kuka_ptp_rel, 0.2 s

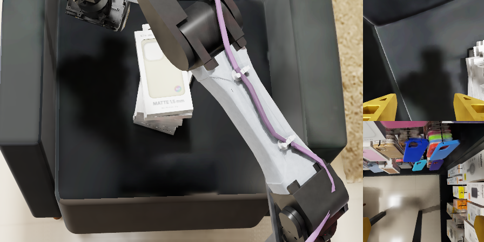R joints -13 77 98 -83 -6 -11, 274 -254 617, 47 0 -88, -1 -100 -1, 93. L joints 125 157 113 -32 17 55, -271 675 182, 11 36 -93, 93 -37 -4, 48. Camera -271 14 1236, 11 38 -92, 99 -9 8

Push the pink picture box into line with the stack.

L: PTP_REL {A1 0.32, A2 3.20, A3 1.44, A4 1.52, A5 0.22, A6 0.34}
L: GRIP(48.8)
